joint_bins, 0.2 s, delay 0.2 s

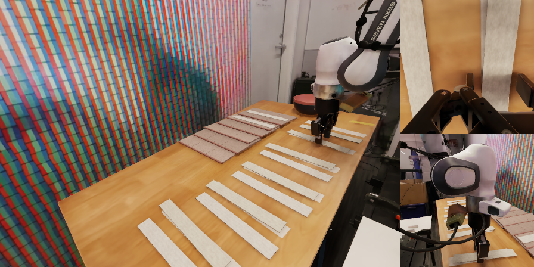R joints -21 15 7 -150 -21 163 13, 408 -89 19, -4 -7 -100, 11 99 -7, 50. Camera 187 673 396, 71 -56 -43, -65 -76 -9

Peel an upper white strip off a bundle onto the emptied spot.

127 128 129 128 130 127 125 151
